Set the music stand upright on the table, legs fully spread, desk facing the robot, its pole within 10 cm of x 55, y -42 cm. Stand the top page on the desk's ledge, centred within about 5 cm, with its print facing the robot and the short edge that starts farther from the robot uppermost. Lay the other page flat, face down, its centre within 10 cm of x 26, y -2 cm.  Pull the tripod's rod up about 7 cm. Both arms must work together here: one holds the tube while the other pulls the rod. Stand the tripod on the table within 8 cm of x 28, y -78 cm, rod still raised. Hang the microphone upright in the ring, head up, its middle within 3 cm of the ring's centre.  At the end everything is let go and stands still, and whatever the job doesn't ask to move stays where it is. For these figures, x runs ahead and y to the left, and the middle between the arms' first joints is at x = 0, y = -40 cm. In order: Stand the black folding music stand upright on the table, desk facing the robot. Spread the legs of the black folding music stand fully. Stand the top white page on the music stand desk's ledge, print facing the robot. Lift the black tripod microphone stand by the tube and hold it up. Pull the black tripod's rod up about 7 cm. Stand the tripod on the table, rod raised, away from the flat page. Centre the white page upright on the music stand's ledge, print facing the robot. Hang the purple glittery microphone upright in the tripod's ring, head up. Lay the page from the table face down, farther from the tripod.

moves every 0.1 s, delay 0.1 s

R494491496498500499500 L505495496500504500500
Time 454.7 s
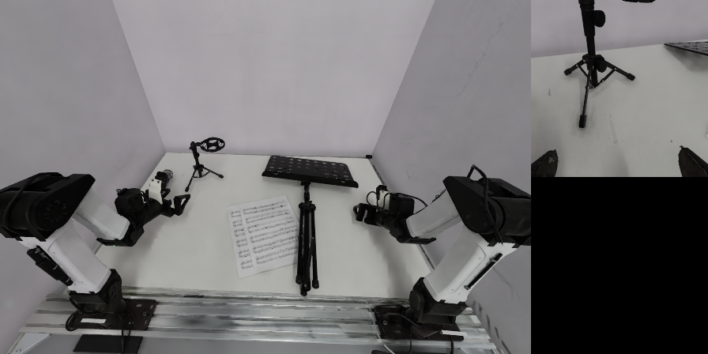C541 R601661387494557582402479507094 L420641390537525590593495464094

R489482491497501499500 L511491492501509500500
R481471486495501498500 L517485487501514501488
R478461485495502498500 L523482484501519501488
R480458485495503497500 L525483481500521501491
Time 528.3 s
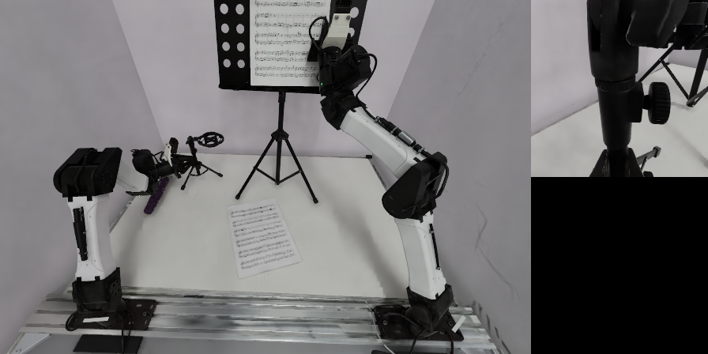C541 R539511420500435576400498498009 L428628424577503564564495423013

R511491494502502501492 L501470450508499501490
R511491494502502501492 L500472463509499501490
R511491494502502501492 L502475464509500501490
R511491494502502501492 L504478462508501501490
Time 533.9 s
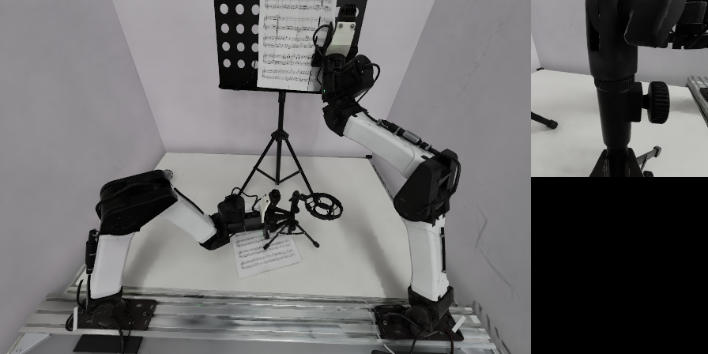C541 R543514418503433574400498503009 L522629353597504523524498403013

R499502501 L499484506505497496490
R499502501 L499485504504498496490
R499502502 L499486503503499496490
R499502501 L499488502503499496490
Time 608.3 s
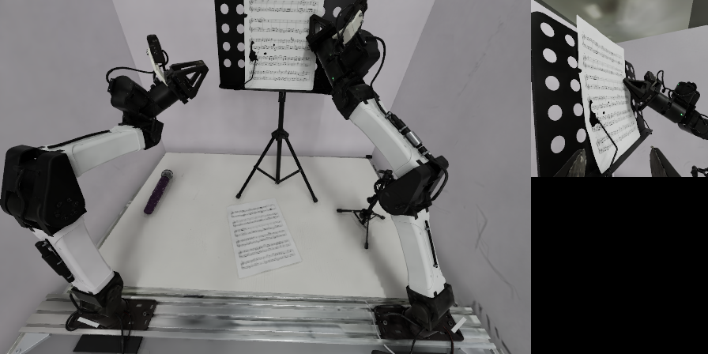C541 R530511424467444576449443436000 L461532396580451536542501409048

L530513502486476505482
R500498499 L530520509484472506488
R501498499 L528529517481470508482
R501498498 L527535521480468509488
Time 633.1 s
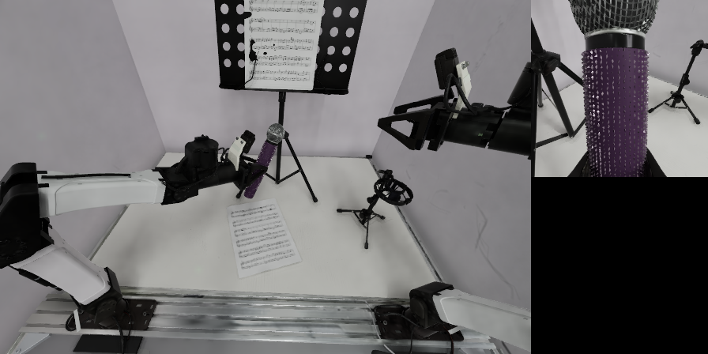C541 R561544349431517571428497431079 L503594371582519554556497417037

L538441491510508481490
L545437489510510480490
L537442489509509481490
L537442486509510481490
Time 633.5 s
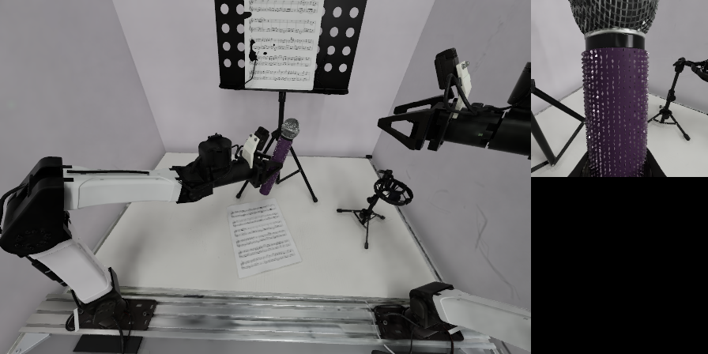C541 R561544349431517571428497431079 L514590370586511549550496413037

L537441486509510481490
L543437486510511480490
L535441486509510482490
L534443483509511482490
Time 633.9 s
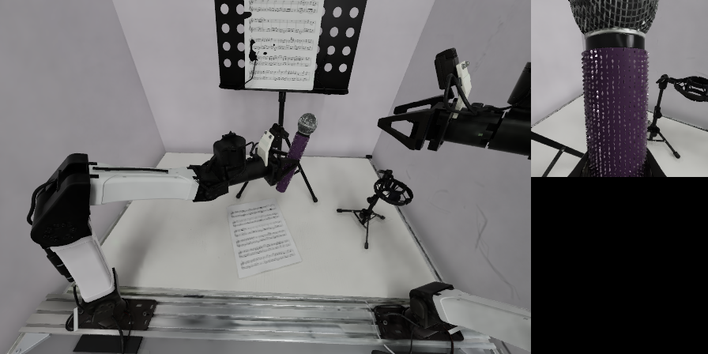C541 R561544349431517571428497431079 L524585368590503544544497410037

L535442484508511481490
L541438483509512480490
L533443483508510482490
L530446481508510483490
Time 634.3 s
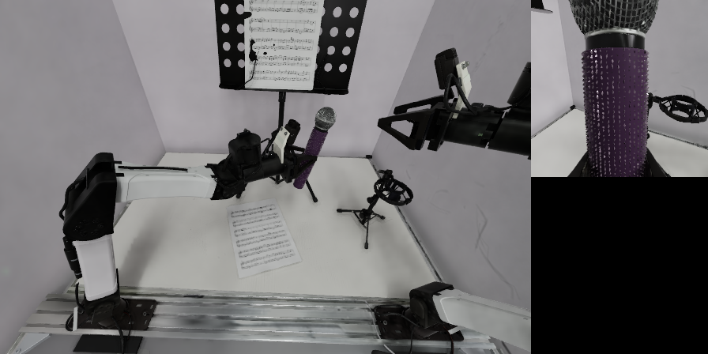C541 R561544349431517571428497431079 L536580366593495536536498407037

L526447483507510483490
L526444485507509483490
L524447484507509484490
L519452483506508485490
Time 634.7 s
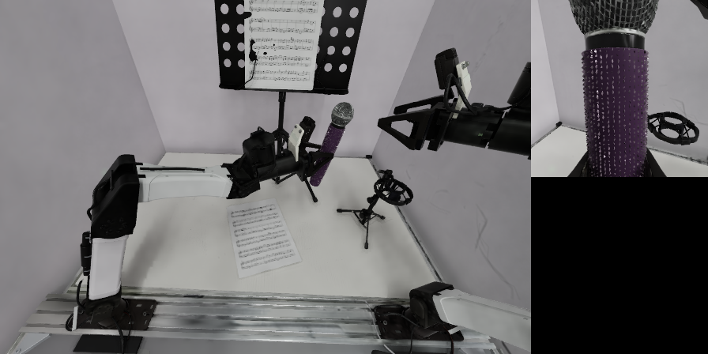C541 R561544349431517571428497431079 L545576365595488530530499405037

L511454485505507486490
L508456486505506487490
L506456487504506488490
L506455487504506487490
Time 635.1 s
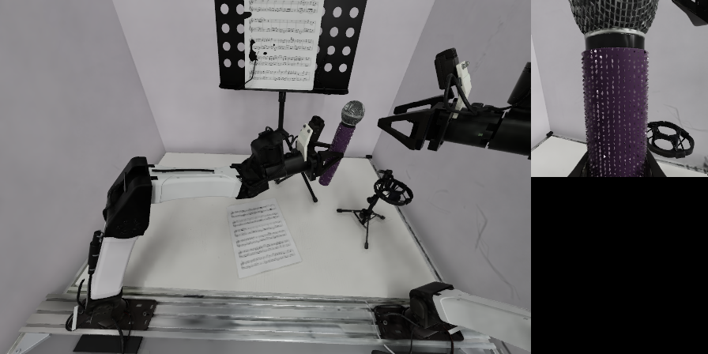C541 R561544349431517571428497431079 L548574364595485527527500404037

L507456486504506488490
L507459486504506488490
L507460486504505488490
L505461487503505489490
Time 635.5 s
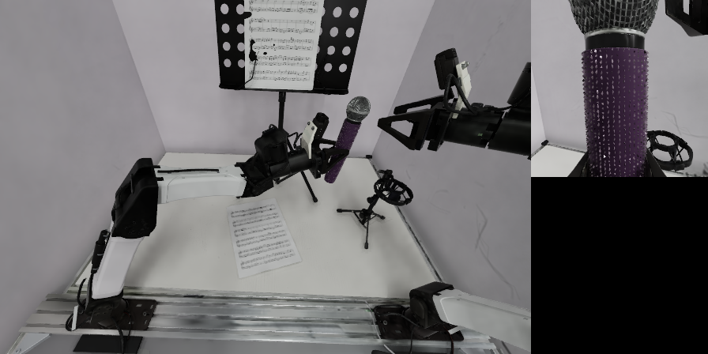C541 R561544349431517571428497431079 L551573363595482524525500403037

L501462487503504490490
L498462488503504490490
L497462488503503490490
L497462489503503490490
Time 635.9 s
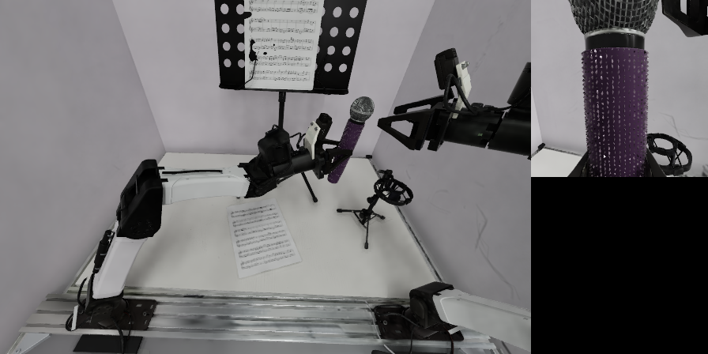C541 R561544349431517571428497431079 L552573363595482524524500403037

L497462489503503490490
L496465490503503491490
L496475492502502493490
L497488496501501496490
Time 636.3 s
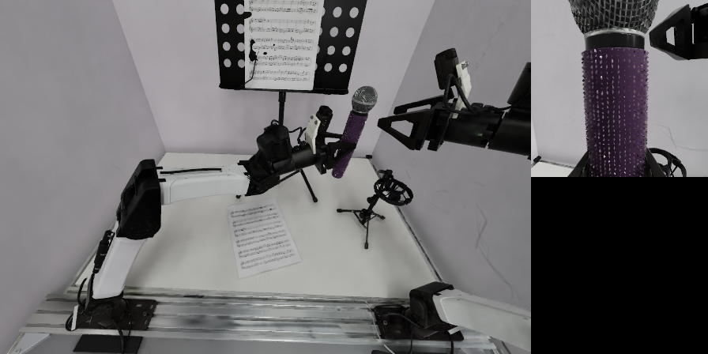C541 R561544349431517571428497431079 L552565360594474521522501402037

L498494499
L498496500
L498498500
L499498500
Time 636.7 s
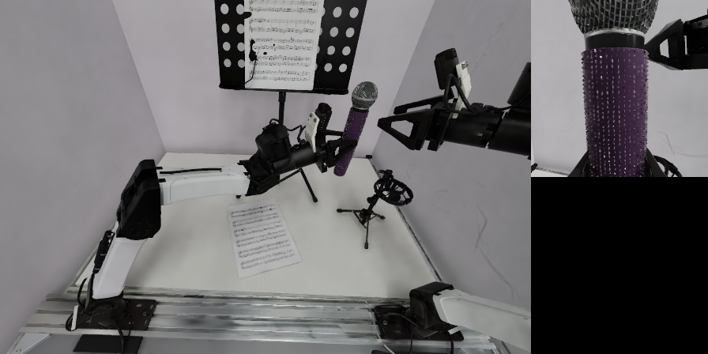C541 R561545350431517571428497431079 L552564360594472520521501402037

L499498500
L499498500
L499499500
L499499500
L499498500
L499499500
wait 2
R495503506
R489507512
R480511522
R473512530
R480508527
R484504526501503501500
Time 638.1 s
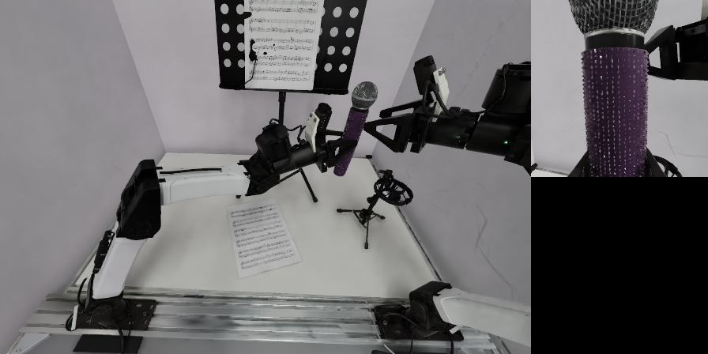C541 R553550356430520569429497429079 L552564360594472520521501402037

R488498521502504502500
R488494516503503503500
R487495515503502503500
R492497513501502502460
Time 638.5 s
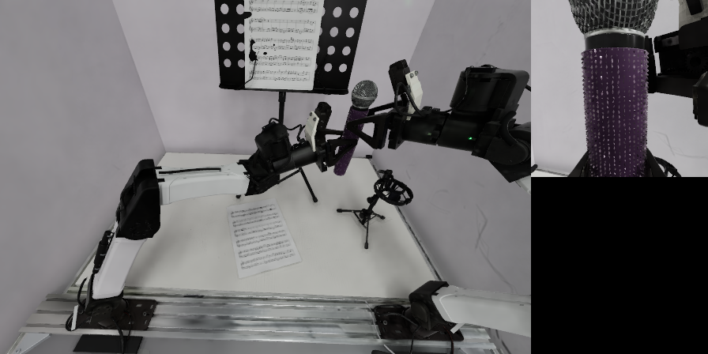C541 R550551361431519570428498430079 L551563360594472520521501402037

R495498509501501502460 L500503500
R498497505500501502460 L500502501
R498496501500500502460 L501503500
R498497501500500502460 L501503501
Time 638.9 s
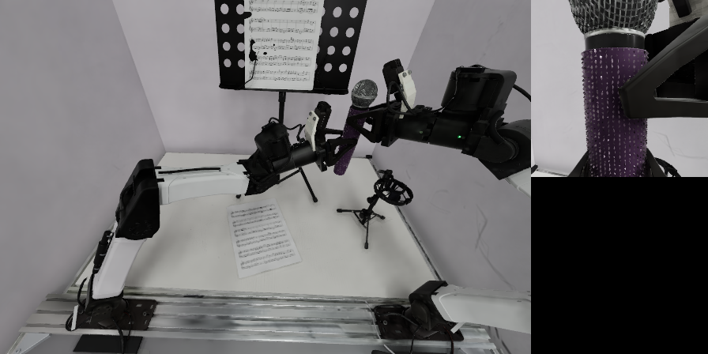C541 R549551363433519571427498432040 L551563360594472520521501402037

R498497501500500502461 L501503501
R498497501500500502461 L501503501
R498497500 L501503501499500501539
R498497500 L501503501499500501539
R498497500 L501503501500500501537
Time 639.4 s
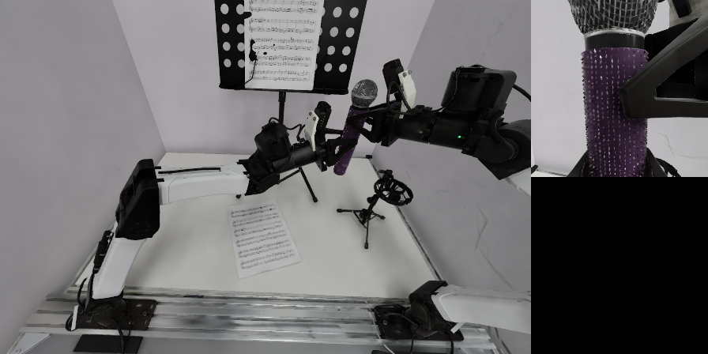C541 R549551363432519571427497432040 L551563360594472520521501402071

R499496500 L501504501
R501495500 L502505501
R501495499 L502505501
R501496499 L501505502
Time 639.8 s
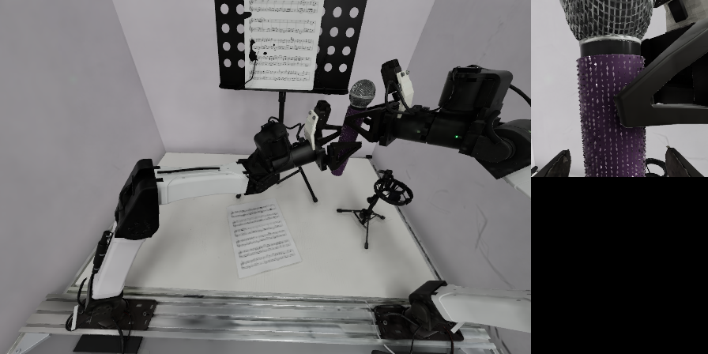C541 R548551363432519571427496431040 L551562359594471520521501402075

R512496497502504499490 L491509499
R523495495501508499490 L481512497
R537493492501514499490 L479516496499503505500
R548493489500518499490 L482508495501507506500
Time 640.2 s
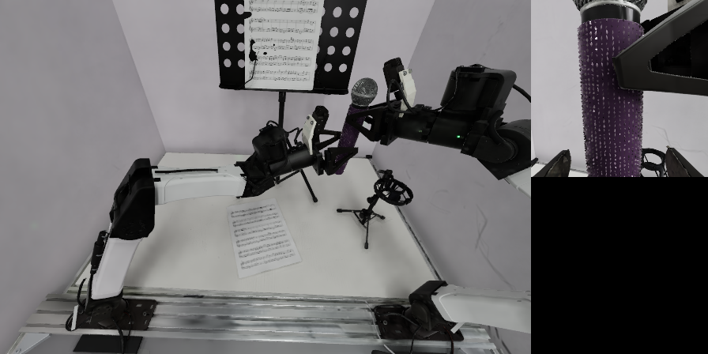C541 R551549362435517574425496434040 L548568358595477521521499402075

R544496490499517498490 L487501498502507504500
R545500491497518498490 L492510502501508508500
R545503492496519498490 L497521503500510512500
R539504494496516499490 L501525502499509513500
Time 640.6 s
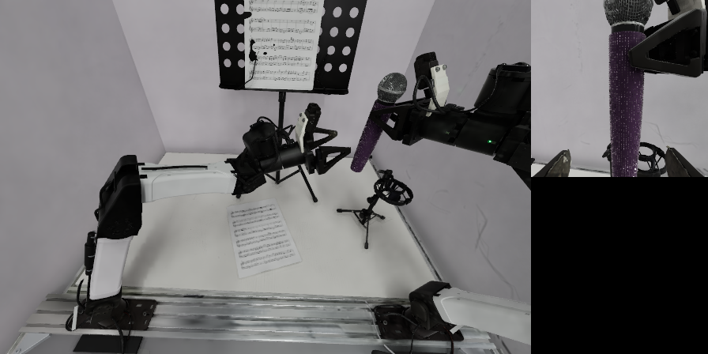C541 R563547360448516584415498447040 L545566357597479514514502401075

R540502492497516500490 L502525502499510514500
R538502490497515500490 L502520502500511514500
R529504492497512500490 L502515502501509511500
R527507493496511499490 L503519504500509511500
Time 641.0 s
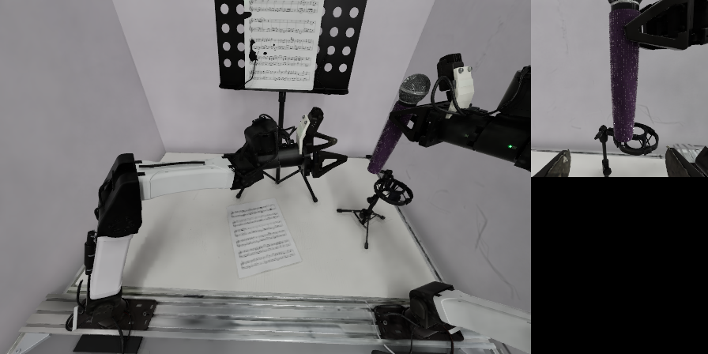C541 R574547358461516590408498460040 L545568356599489505505503400075

R523508493496509499490 L504526505499508512500
R525510495496510499490 L505529505499508513500
R521510495496508500490 L506529507499507511500
R516510495497507500490 L506534507498507513500
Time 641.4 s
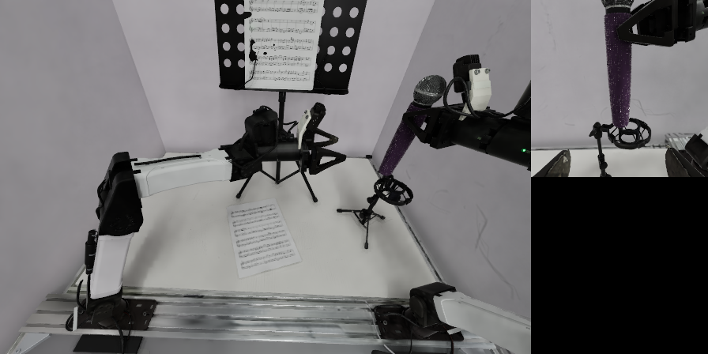C541 R580547357468516593405498468040 L545568355600495498499505400075

R513511496496505500490 L506536508498508513500
R511511497496504500490 L506536507498508514500
R510509498496504500490 L505531507498507512500
R509511498496504500490 L504531507498506511500
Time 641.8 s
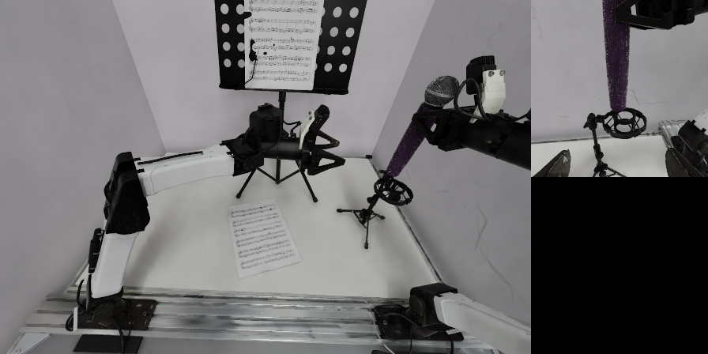C541 R584547355473514595404498473040 L545572355600504492492504400075

R508511497496503500490 L504531506498506511500
R510511497496504500490 L504531507498506511500
R509509497496503500490 L504529508498505509500
R505509498496502500490 L503527508498504507500
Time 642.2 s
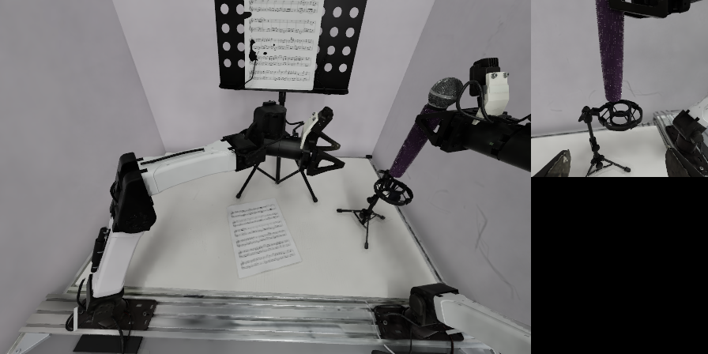C541 R586547355476515596403498476040 L546574355599510488487504401075

R502509498496501500490 L502525507497502506500
R501509498496500500490 L502522507498502505500
R501509498496500500490 L503520508498501504500
R501509498496500500490 L503518508498501503500
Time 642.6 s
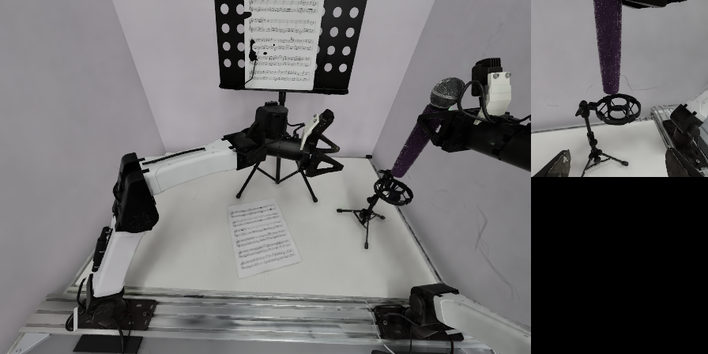C541 R586547355476515596403498476040 L546576355598512487486503401075

R501508498496500500490 L502516507498501503500
R501506498 L501512505
R501503499 L500504502
L500497499
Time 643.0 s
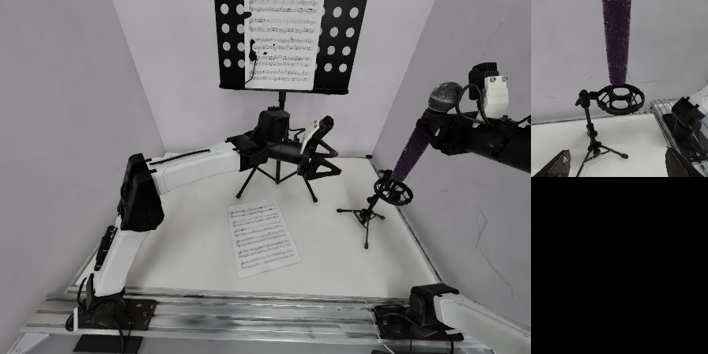C541 R587550355477519595403497477040 L547581358598515486486500401075

L500495498
R499498500 L500497499
R500497500 L500498499
R500497500 L500498499
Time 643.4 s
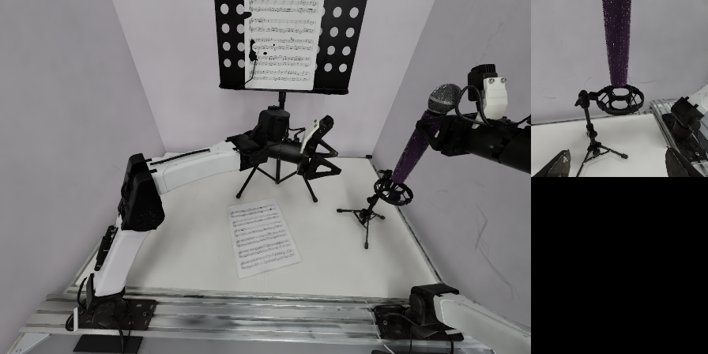C541 R587550354476519595403497477040 L547580357598515486485501401075

R500497500 L500498499
R500497500 L500498499
R500497500
R500497500
R500497500
R500497500
R500497500
R500497500
R500499498501500499490
R501500497500500498490
R501500497
R501500497
R501500497
R501500497
R501500497
R501500497
R501499497
R500499497
R500499498
hold
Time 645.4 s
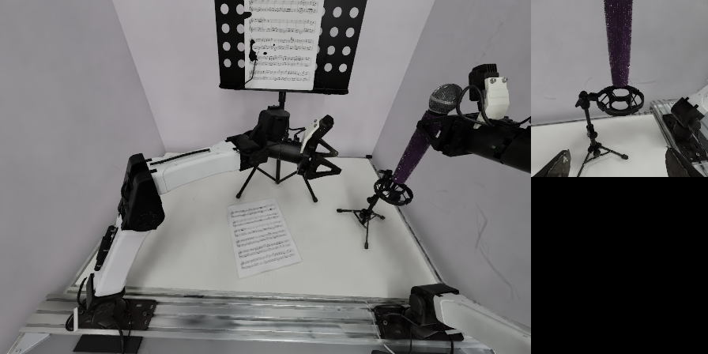C541 R587550354476519595403498476040 L547580357598515486485501401075

hold
hold
hold
hold
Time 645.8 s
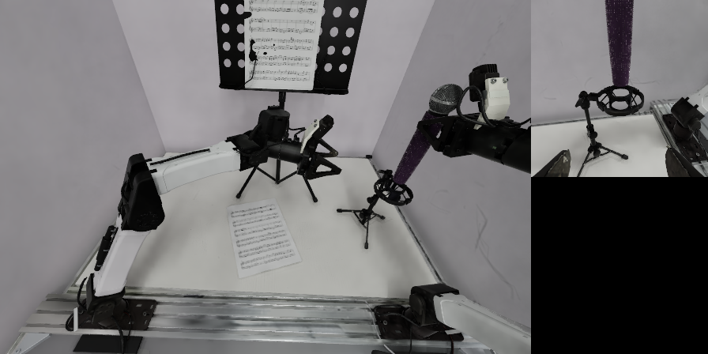C541 R587550354476520595403498476040 L546580357598515486486501401075

R500503501 L494503502499496501500
R500506501501500501490 L488507504497492503500
R500510501 L477512507494485505493
R500514503 L470510510493480505493
R499516505 L466508513492475506490
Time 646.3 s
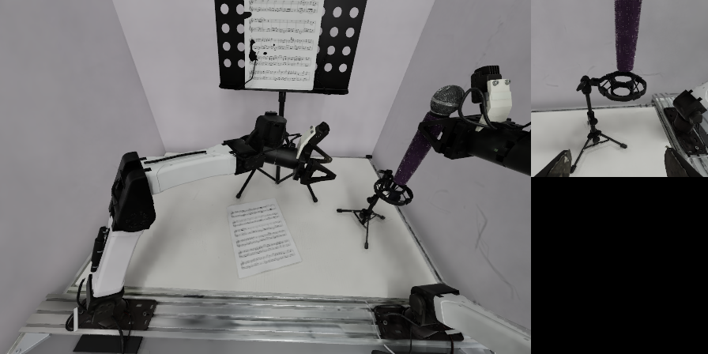C541 R587552352476519595403498476040 L540587357597522496497495400068

R499517507 L465507516492473505494
R499516507502500501490 L465511519492472506491
R499514506 L465518520491472507494
R500515506503500501490 L466521520490471508492
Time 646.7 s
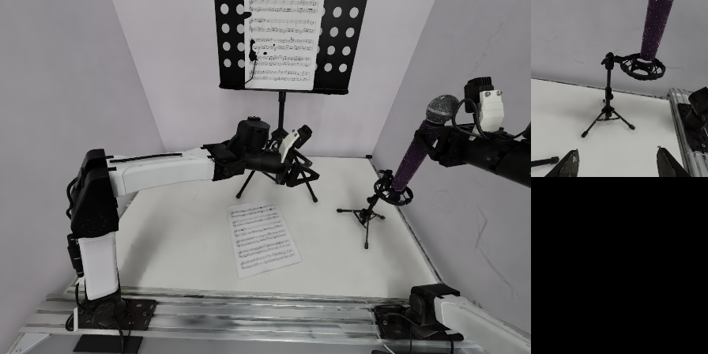C541 R587555352476518596403498476040 L529590361594529518522490403058

R499521507 L465523520489471509495
R499526508 L463525519489471509491
R500528506 L461527518488471510494
R500529506 L460530516487471511491
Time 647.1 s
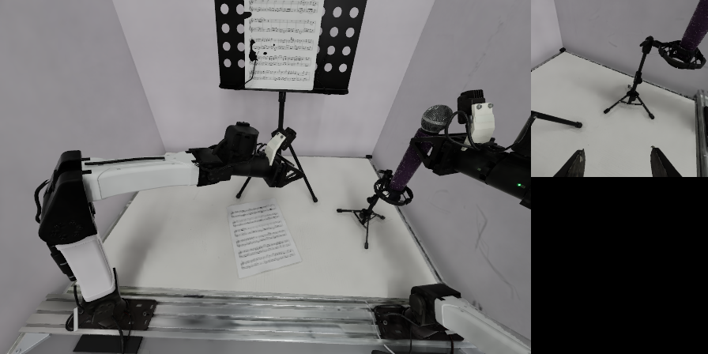C541 R587562353476519595403498476040 L520594365586536536544485411049

R500529505 L460531515487471511495
R500531505 L462533513487471511492
R500532505 L463535512487471512495
R500530505 L470537510487470512495
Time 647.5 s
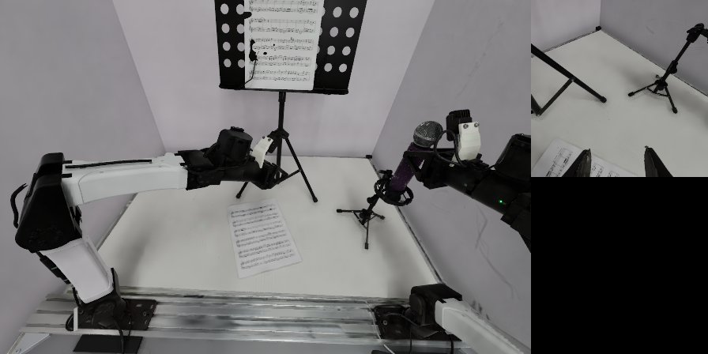C541 R587572353477518596403498477040 L510600369570548553567481429040

R499527505500500501490 L476540508487470512500
R499522505 L485543506487470512500
R499520504 L492545506487470512500
R499520504 L497547508488469512500
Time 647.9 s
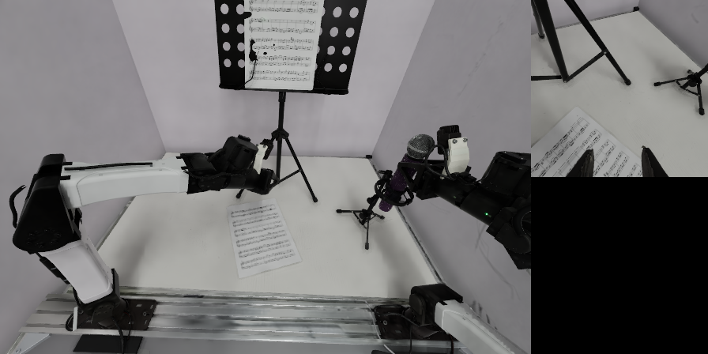C541 R587578353477519595403498477040 L507608370554558561582481446039

R499520504500500501490 L496547507488469513500
R499516504 L494546506488468513500
R499511504 L493543505489468513500
R499507504500500501540 L491544504489468513500
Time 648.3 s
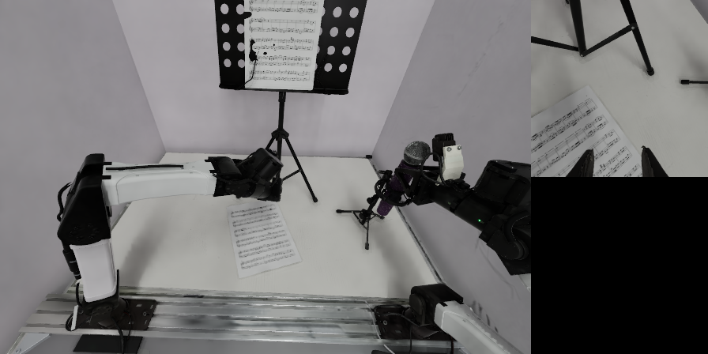C541 R587581353477519595403498477040 L510619371533569565594484470039

R499506504500500501540 L489546502489468515500
R502504494500500501540 L486540501491474514500
R504506484498500500509 L484533499493479513500
R506500475494499500505 L481527498495483512500
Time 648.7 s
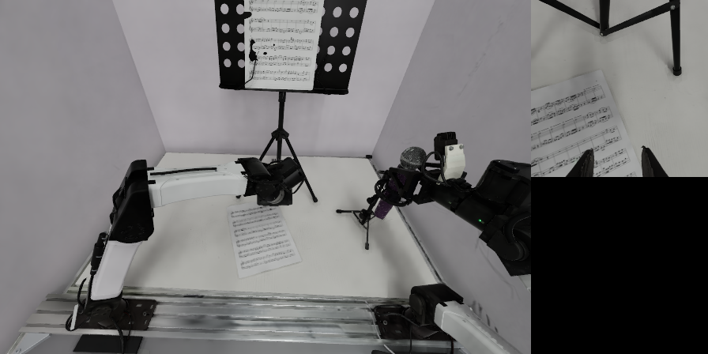C541 R588578352477515596403499477082 L511629373513577562599489494039

R507495470489499499500 L484519499496485510500
R504483477483498497500 L488518500497487509500
R498477484479497497500 L489521499497488510500
R494490495476495497500 L488521498498490511500
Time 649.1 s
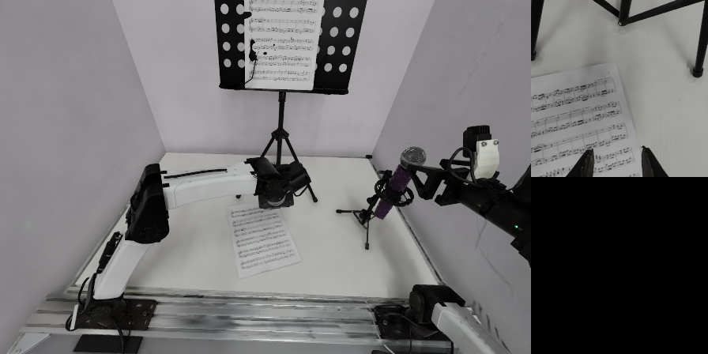C541 R591563343480517597402501480084 L511631373504580560599491506039

R495503501473496497500 L489519498498492510500
R497510499474498497500 L488517498499493510500
R497505494477498498500 L489514499499494509500
R498503493481499498500 L490512500500495508500
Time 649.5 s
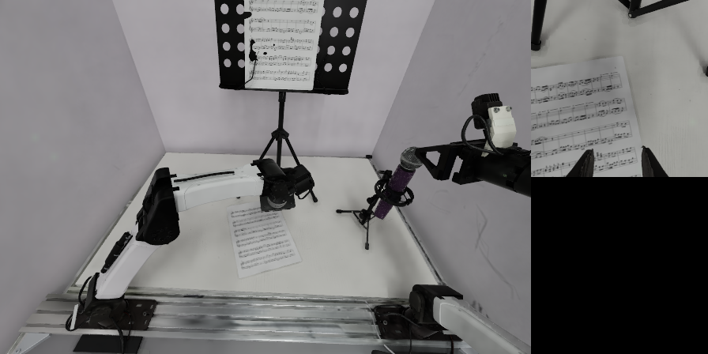C541 R590557344478532592403499477084 L511633373500581558599493510039

R500508494483500498500 L490513500500496508500
R500515495485500498500 L489513500500496508500
R500514496486500498500 L490513500500496508500
R501512497487500498500 L491514500500496509500
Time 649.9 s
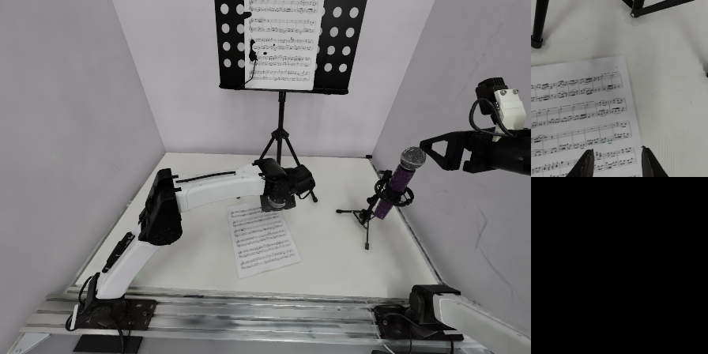C541 R590555343478539590403499477084 L510634373499582558599493512039

R501507498488500498500 L492514500500496509500
R501507499488500498500 L491514500500496509500
R500509498488500498500 L490514500500496509500
R500510498489500499500 L490513500500496509500
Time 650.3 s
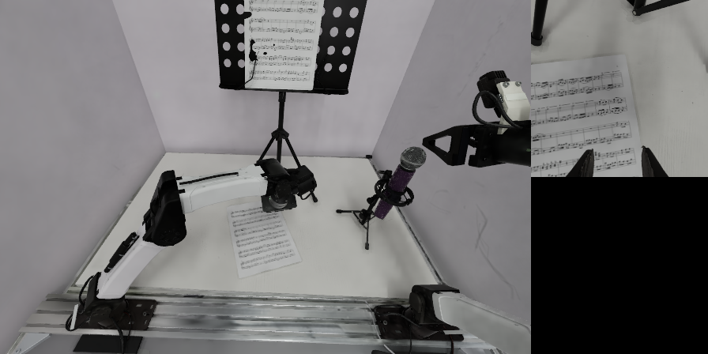C541 R590552343479543588403499477084 L511635373497582557599494514039

R500513497490500499500 L490512500500496508500
R501514497491500499500 L490512500500497508500
R501514498492500499500 L489512500501497508500
R500513499493500500500 L490511500501498508500
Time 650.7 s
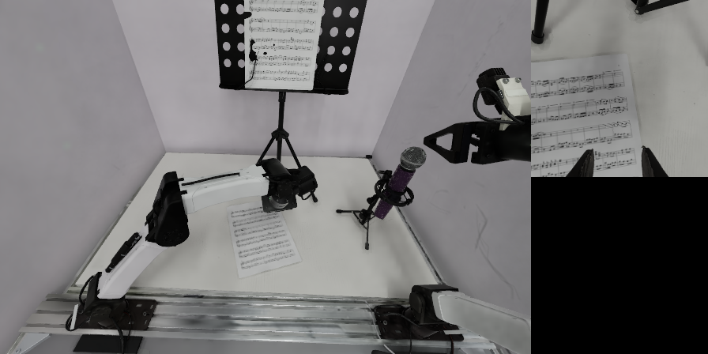C541 R590553343479545587403499477084 L511635373496582557599494515039

R499512500493500500500 L490511500501498508500
R500512500493500500500 L491511500500498507500
R500511500494500500500 L494508500500498505500
R500508500496500500500 L497502500
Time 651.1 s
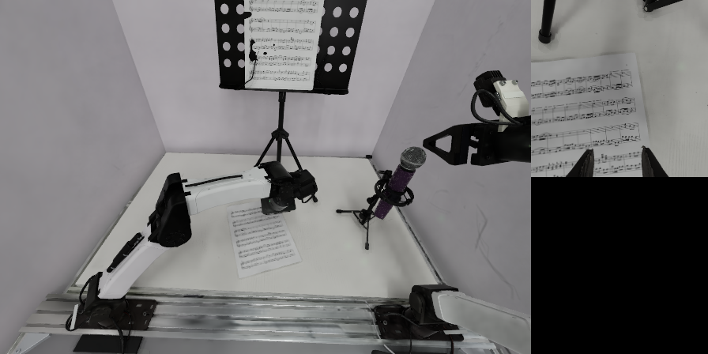C541 R590555343479549585403498477084 L508639373489582557599501517039

R500504499 L499497500
L500496500
L500497500
L501497500
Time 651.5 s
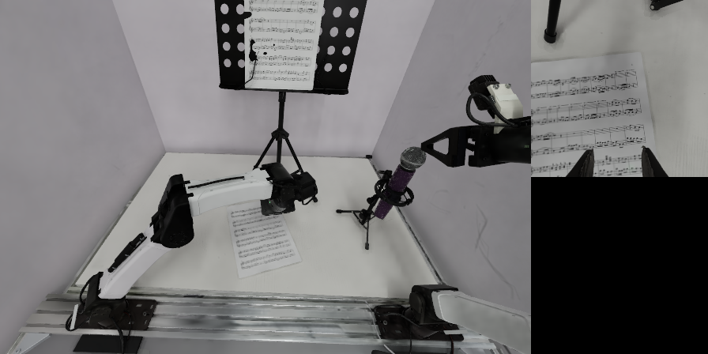C541 R590556343479550584403498477084 L508639373489581557598502517039

L501497500
L501497500
L501497500
L501498500
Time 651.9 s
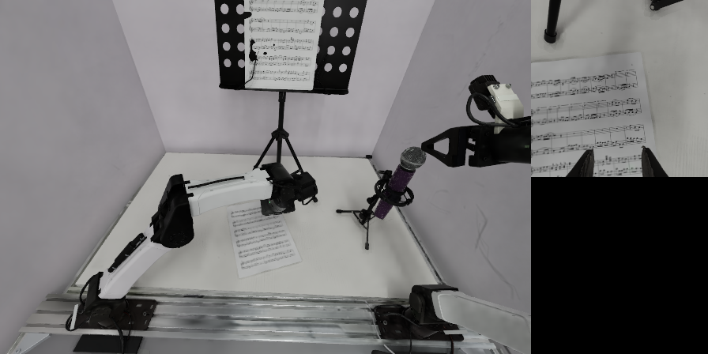C541 R590556343480550584403498478084 L508639373489581557598502517039

L501498500
L501498500
L501498500
L501498500
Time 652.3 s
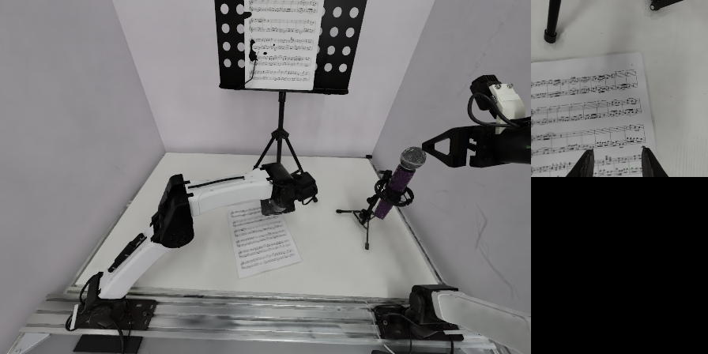C541 R590556343479550584403498477084 L508639373489581557598502517039

L501498500
L501498500
L501498500
L501498500
L501498500
L506507502
L510516504
L517529506
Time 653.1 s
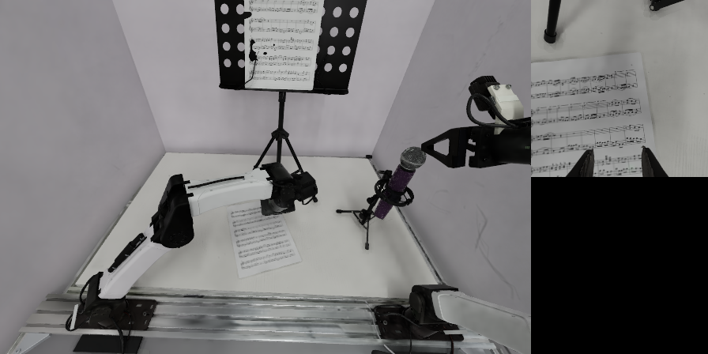C541 R590556343479550584403498477084 L509638373490581557599500517039

L521545507
L521556507498500503500
L517563504498500504500
L514561502498500504500
